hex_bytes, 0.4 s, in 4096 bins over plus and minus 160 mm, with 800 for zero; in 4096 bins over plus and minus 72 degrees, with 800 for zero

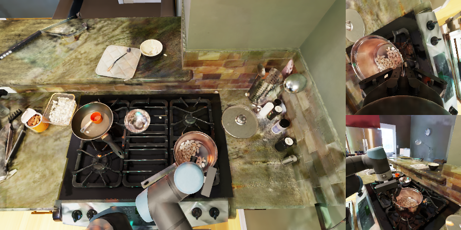R 63 772 138, 8 97 22, -32 23 -92, 6. Camera 915, 0 89 46, 100 0 0

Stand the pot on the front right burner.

7FC807807800800800FFF
